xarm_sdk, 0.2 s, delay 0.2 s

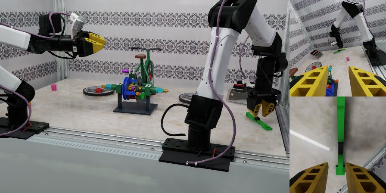R 289 -473 41, 1 1 -100, 47 -88 -1, 26. L 163 67 272, 18 -98 0, -95 -17 -25, 30. Camera -865 -412 398, 92 29 -27, 30 -95 1
right.set_servo_cartesian([289.2, -472.7, 41.4, -179.5, -0.8, 28.2])
right.set_gripper_position(237)
left.set_servo_cartesian([162.6, 66.7, 272.0, -90.6, -75.5, -169.3])
left.set_gripper_position(270)

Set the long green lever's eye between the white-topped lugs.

right.set_servo_cartesian([293.4, -478.7, 23.8, -181.0, -1.6, 28.8])
right.set_gripper_position(236)
left.set_servo_cartesian([162.6, 66.7, 272.8, -90.0, -75.3, -169.9])
left.set_gripper_position(275)
